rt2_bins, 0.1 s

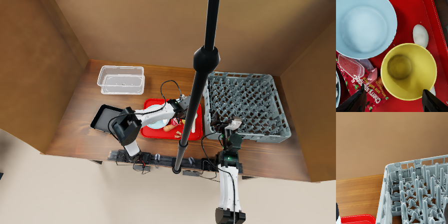R 242 -246 219, 100 4 1, 4 -98 -18, 95. L 266 -23 144, 42 -20 -89, -24 -96 10, 53. Camera -178 43 992, 47 3 -88, 9 -100 1

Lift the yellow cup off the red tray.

0 128 128 128 128 128 128 0 133 125 118 128 128 128 115
